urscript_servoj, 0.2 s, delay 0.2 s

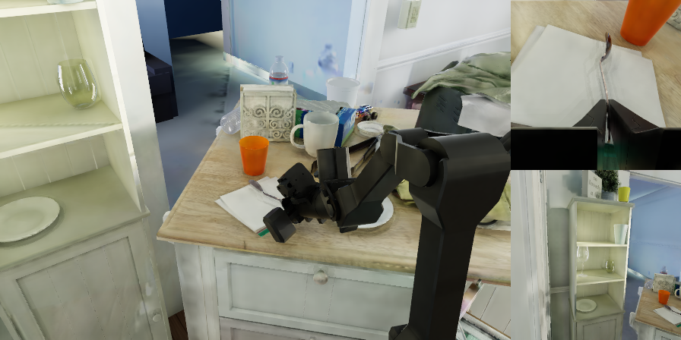R joints -31 102 42 28 -19 -29, 409 -181 33, 85 -14 -50, 0 -97 26, 1. Camera -33 314 524, 63 -58 -52, -68 -74 0
servoj([-0.5394, 1.7814, 0.7281, 0.4919, -0.3245, -0.5038])
rq_move(253)

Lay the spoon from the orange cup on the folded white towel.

servoj([-0.5394, 1.7839, 0.7251, 0.4977, -0.3246, -0.5039])
rq_move(195)
